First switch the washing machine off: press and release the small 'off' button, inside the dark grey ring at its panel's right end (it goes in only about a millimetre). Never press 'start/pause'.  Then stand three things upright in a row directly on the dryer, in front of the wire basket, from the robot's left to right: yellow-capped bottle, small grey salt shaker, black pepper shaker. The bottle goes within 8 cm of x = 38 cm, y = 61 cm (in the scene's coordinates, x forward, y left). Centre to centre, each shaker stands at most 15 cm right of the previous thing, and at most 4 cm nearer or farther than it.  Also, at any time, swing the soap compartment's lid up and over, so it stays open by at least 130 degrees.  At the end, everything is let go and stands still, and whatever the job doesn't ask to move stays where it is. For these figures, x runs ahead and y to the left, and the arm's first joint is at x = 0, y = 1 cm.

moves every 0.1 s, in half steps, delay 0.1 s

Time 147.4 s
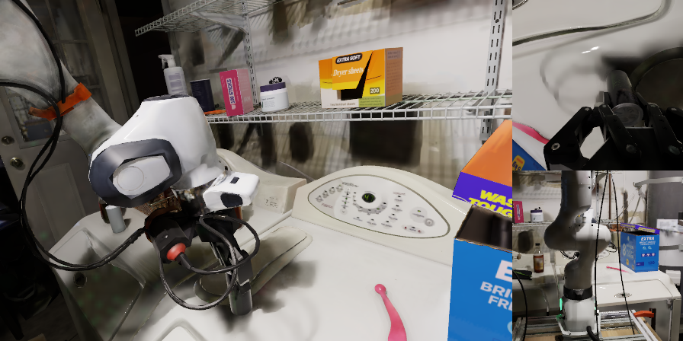C518 R482588362514599508449500586041e395450314

R492368497
R489414494
R488460493
R489486494
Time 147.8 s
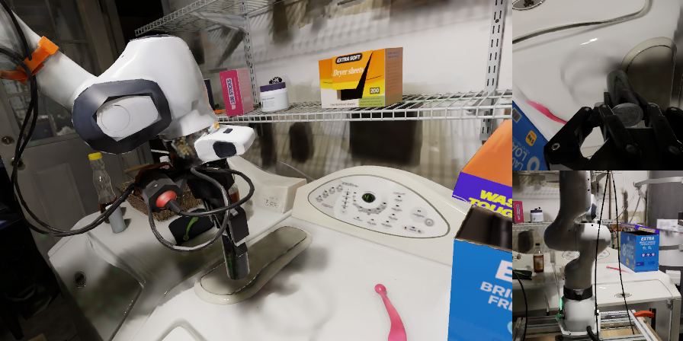C518 R483571363516598509449500586041e383449308

R489496494
R491496495
R494496495
R495494496
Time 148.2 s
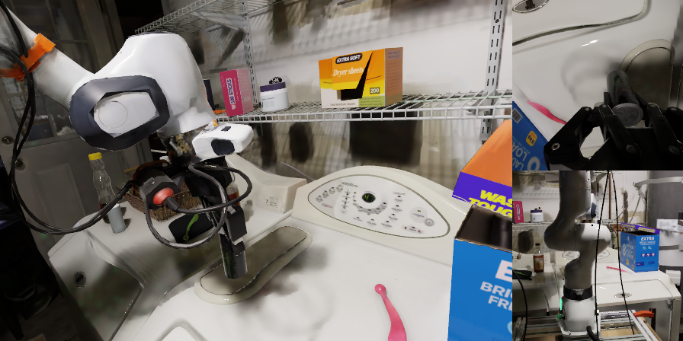C518 R482570362515599509449500586041e382449307

R497494498
R498494499
R498496499
hold
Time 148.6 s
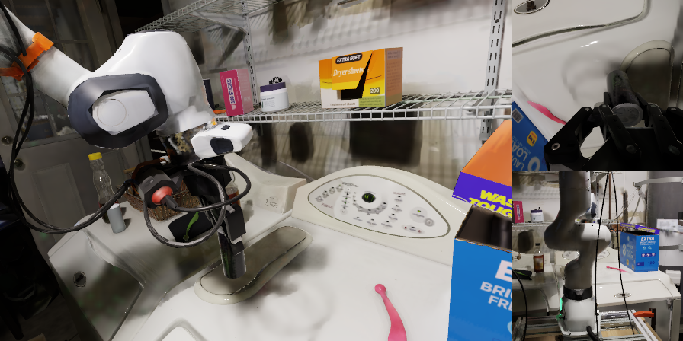C518 R482570362515599509449500586041e382449307

hold
hold
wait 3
R484502526500494500490
R469504552500486500490
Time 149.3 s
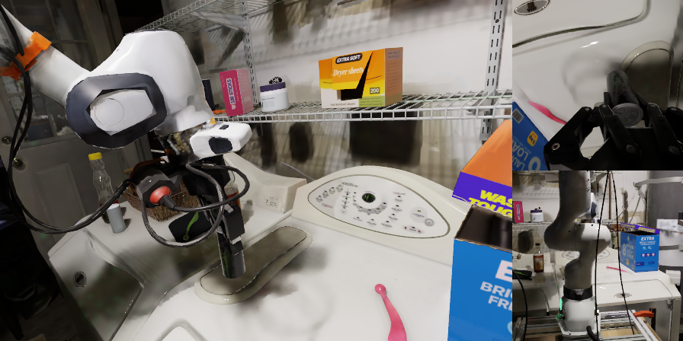C518 R481570362515599509449500586041e381449307

R457506568500482500490
R447508580502478501490
R444508583502478501490
R447508580503478500490
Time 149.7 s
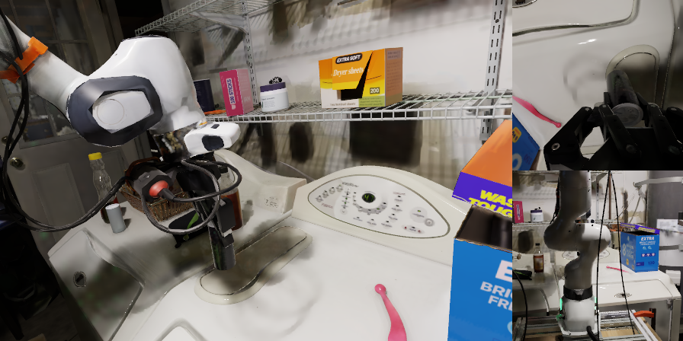C518 R475570371514599509442501581041e381449308

R445506579503478500490
R442506579503476500490
R443506578503478500490
R442506579503476500490
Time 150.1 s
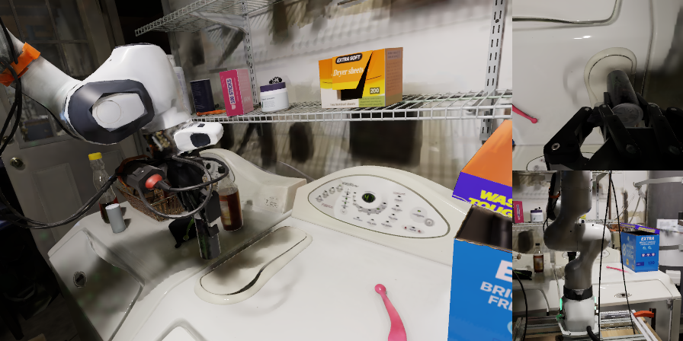C518 R466571381513599510433501574041e380449308

R439506580504476501490
R442506576504478501490
R441504578504478501490
R439504580503476500490
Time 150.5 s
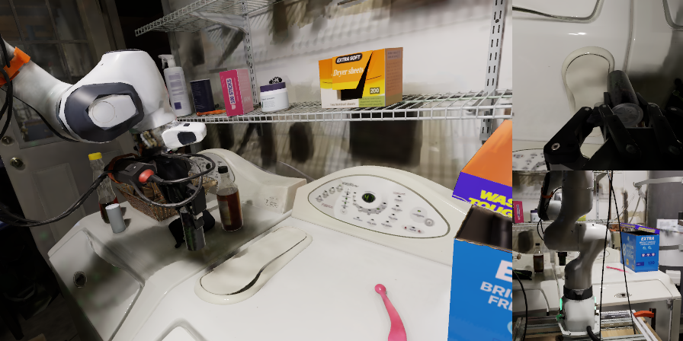C518 R457571391511599511425501567041e379449309

R442502579503476500490
R440500582504476501490
R436500584504478501490
R437500583503478502490
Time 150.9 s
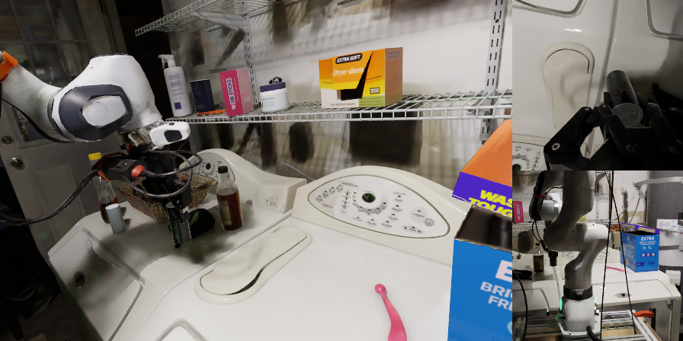C518 R448571399511599512419502559041e378449309

R436500584503478502490
R433500585503478502490
R434502583502478504490
R431502583502480504490
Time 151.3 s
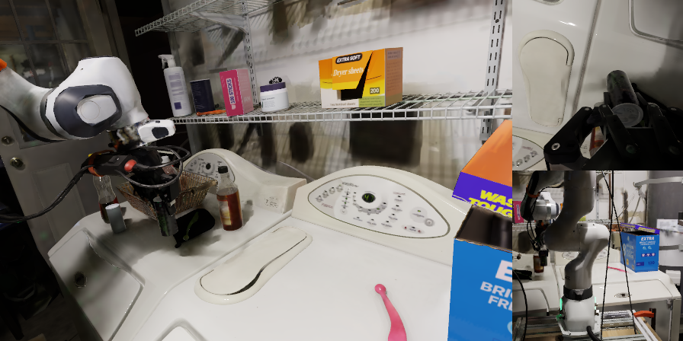C518 R437570409510598514412502548041e378449310

R429502584502480504490
R430502582501482506490
R427502582501484506490
R426502584501484506490
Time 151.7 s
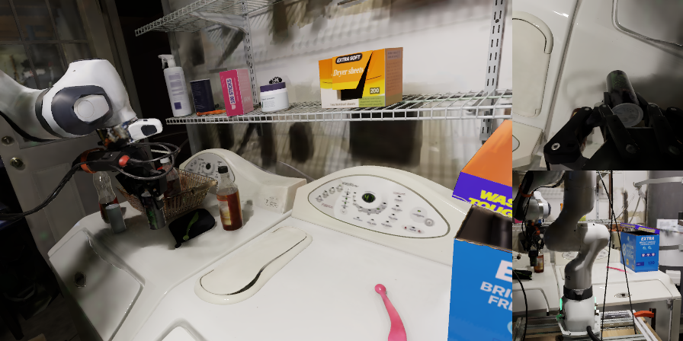C518 R426569418509598516408502539041e378449313

R428504581501484506490
R425506581501482506490
R425506581499480504490
R428508578499480504490
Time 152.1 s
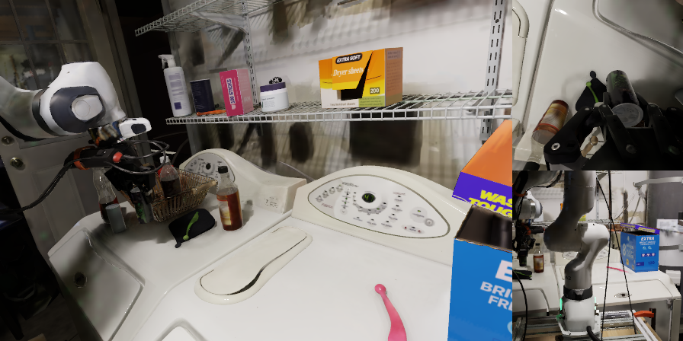C518 R415568427507598517405501530041e380449316

R427510580498478503490
R427512580498476503490
R428514578498476503490
R428520578498476503490
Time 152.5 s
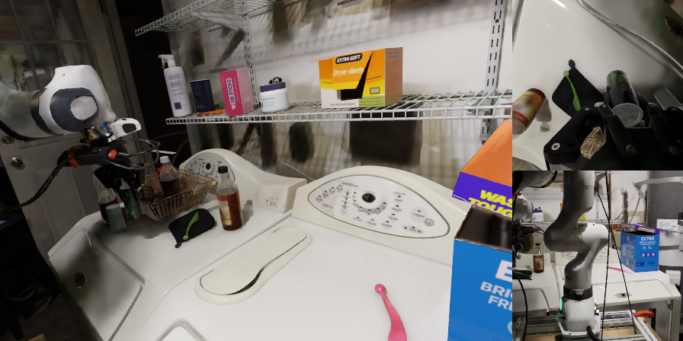C518 R404568436504598518402501519041e382450321

R428526578496476502490
R430528575497476500490
R437550570496480502490
R443568565498482503490
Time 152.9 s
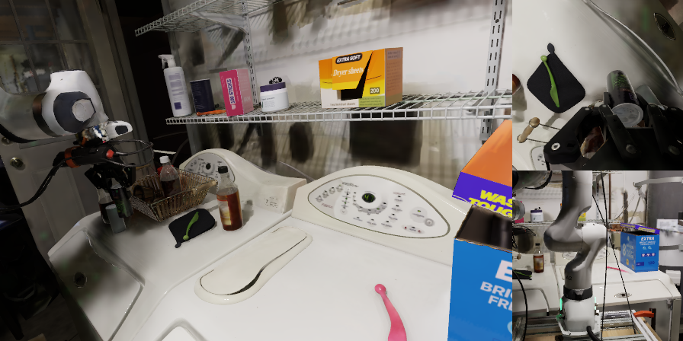C518 R394570443502598518400501507041e385451328

R455574556499486502490
R470578550500490503490
R482576542503496502490
R490562535
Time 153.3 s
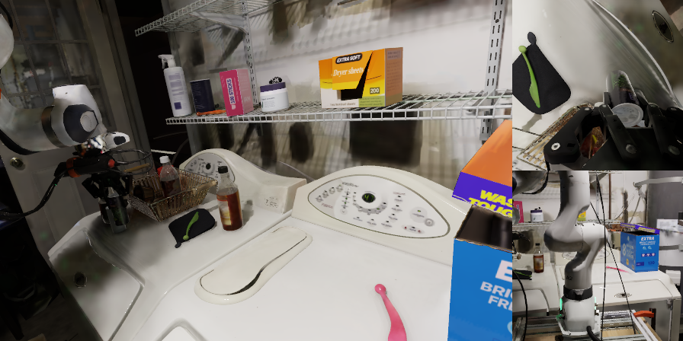C518 R388578447501599516400501500041e389453336

R495554532
R496546528
R496540528
R496536525
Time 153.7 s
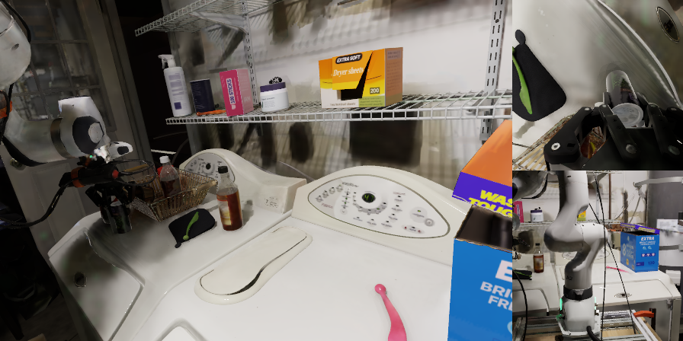C518 R387585448500599516400500500041e392456341

R496536525
R496532525
R496532525
R496532525
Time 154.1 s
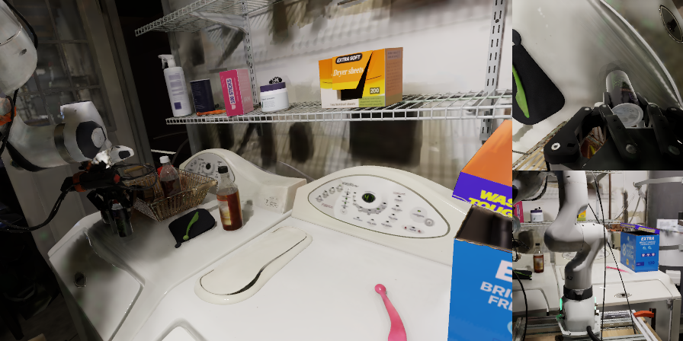C518 R387588448500599516400500500041e393457343

R497530523
R497530523
R497524523504498501523
R495522522504498501523
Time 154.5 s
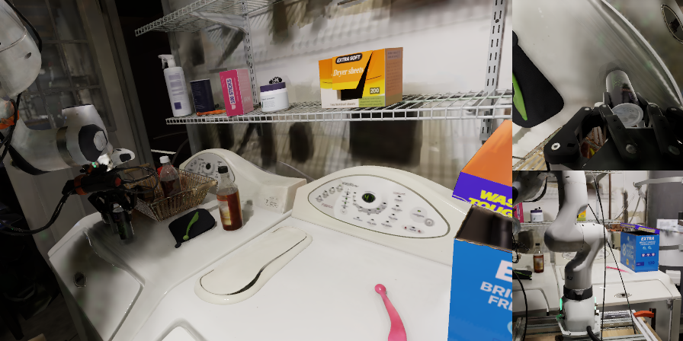C518 R388590449500599516400500500041e394458344

R495518522504498501523
R495518522503498500516
R495518522503498500507
R497518520
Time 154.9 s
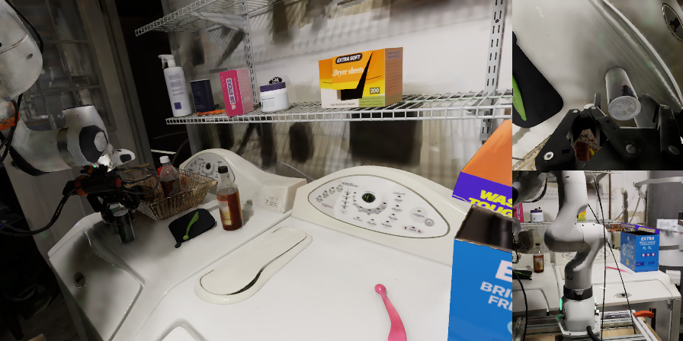C518 R387591449500599516400500499064e394458345

R496518518
R497514513
R498508509
R499500504
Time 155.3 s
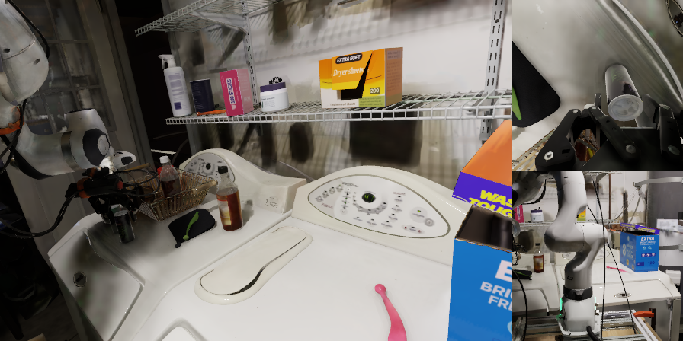C518 R387593451500599517400500499064e395459347

hold
R501494498
R501496496
R502496494
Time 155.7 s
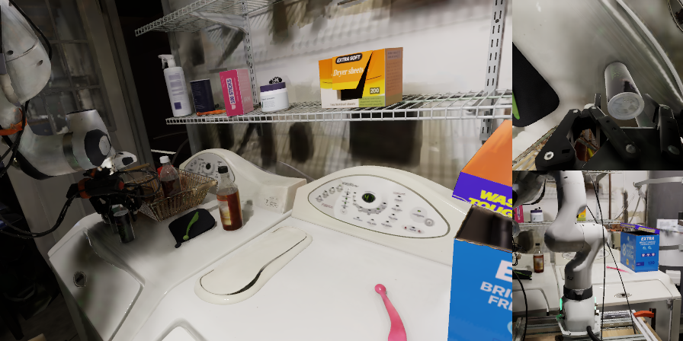C518 R387593452500598517400500499064e395460348

R502496494
R502496494
R502496494
R502496494
R502496494
R502496494
R502498494
R501498493
R501500493
R499500494
hold
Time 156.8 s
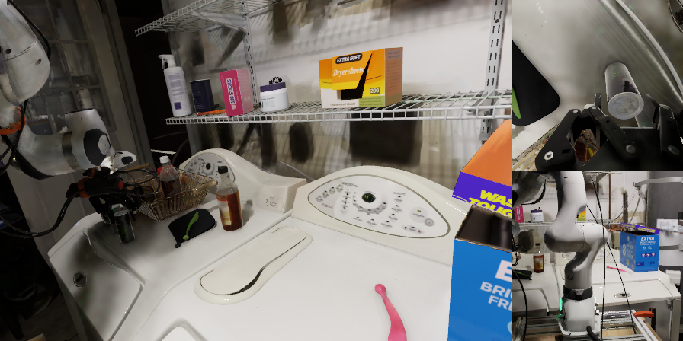C518 R387593452500598517400500499064e395459348

hold
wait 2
R503458500
R504416498
R530416485499506507500
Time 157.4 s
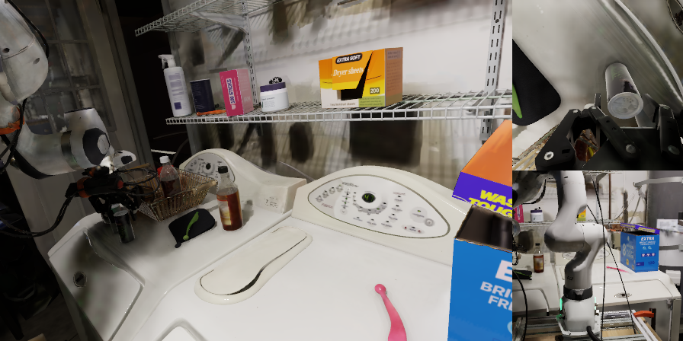C518 R387591452500598518400500499064e394459346

R555430472500510513500
R570458463500510516500
R579490455500510516500
R577506454500508516500
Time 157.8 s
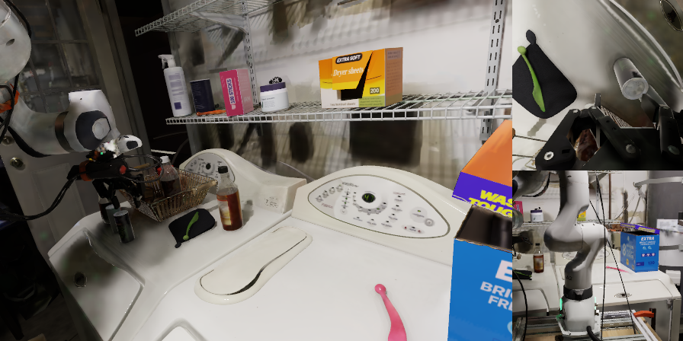C518 R395581449497598519400495507064e392455338

R572512458502508517500
R574512462503506515500
R575512463504506514500
R576510466506506512500
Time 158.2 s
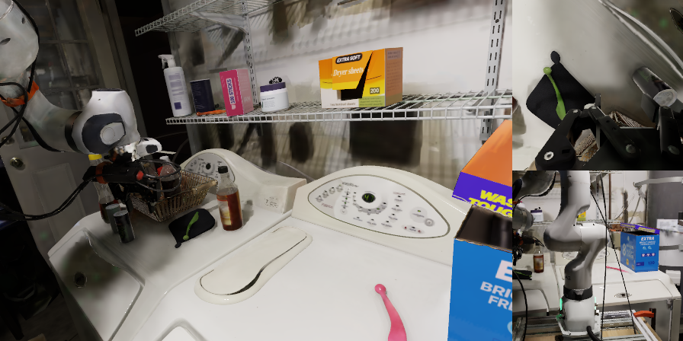C518 R408583442490598518402488513064e394454335

R577510464507508513500
R580510464506508515500
R578508462506508515500
R578508460506510515494
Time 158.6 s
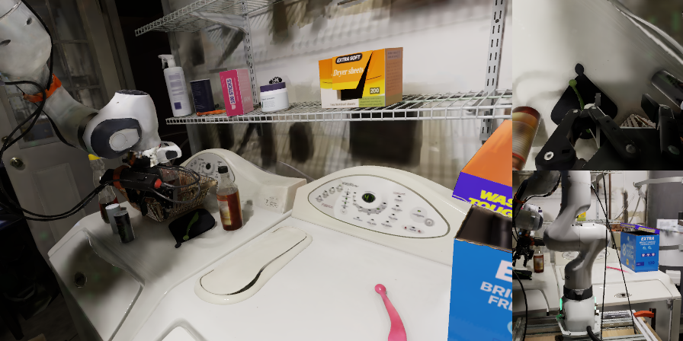C518 R420585435485597521404481520064e396453333

R575508457506512518494
R570508456505512519495
R567506451505512522487
R565504450507514523487
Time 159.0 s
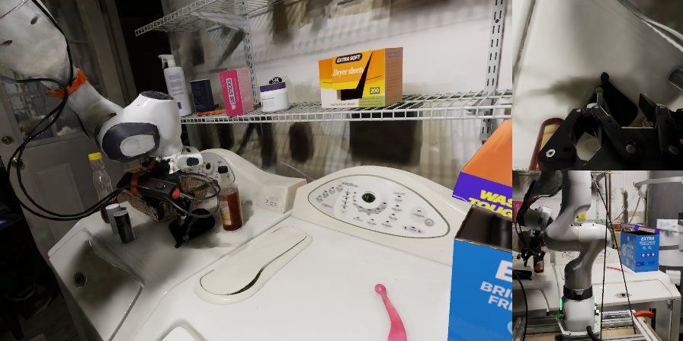C518 R431586429481595523407475527058e399453332

R561504452507516523489
R561502449507514523500
R561502446508512522500
R559502448508512519500
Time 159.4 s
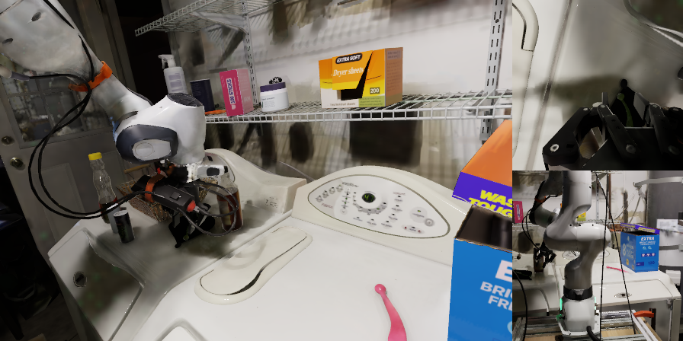C518 R443588418473592527414464536045e403454330

R562500447508510519500
R562500447509510517500
R561500452509508517500
R564498451509508515500
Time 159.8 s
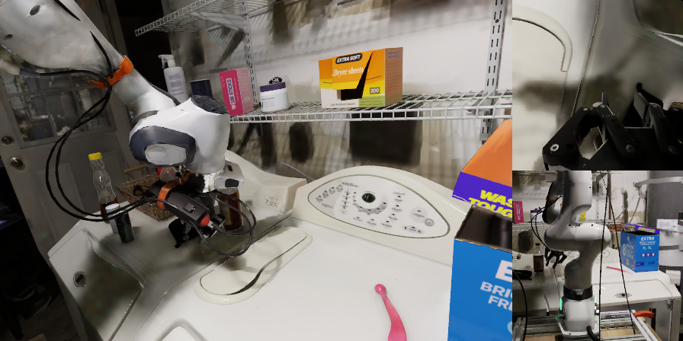C518 R452588407468590530420457543045e405454327

R567500454509508515500
R568500457509508515500
R572504455510508516500
R573506453509508517500
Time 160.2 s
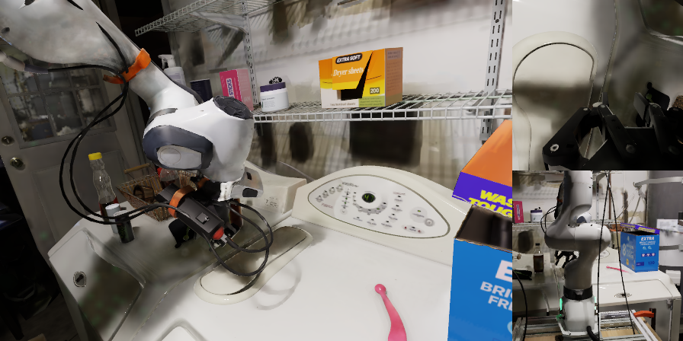C518 R461587397465587533426452547045e408454324

R574508454509510517500
R577510451509510517500
R577512451509510517500
R574512454509508517500
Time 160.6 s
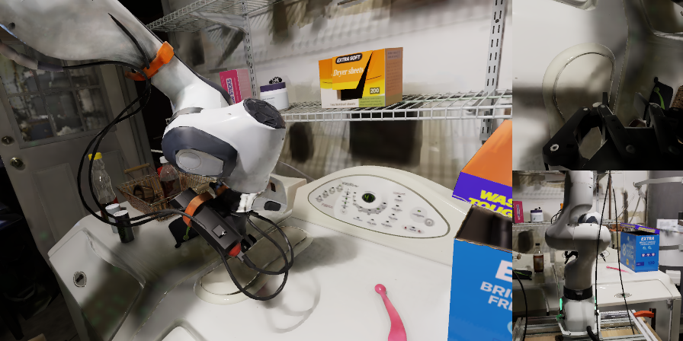C518 R470587387461584538434446552045e413455322

R560514469507504513500
R553514475507502511500
R546514480505500509500
R543512481505500509500
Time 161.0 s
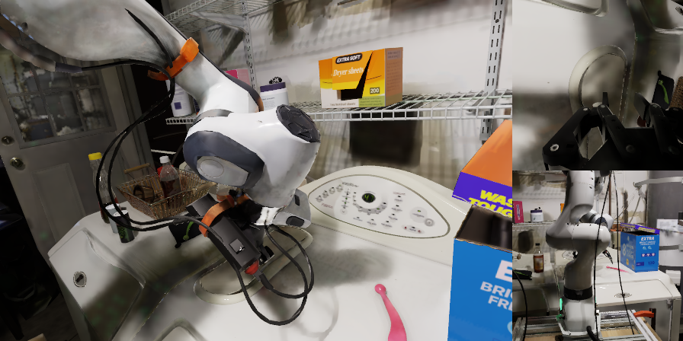C518 R477587380458580542441441555045e418457321

R542512480505500507500
R538514481505498507500
R535514485503498505500
R531514486503496505500
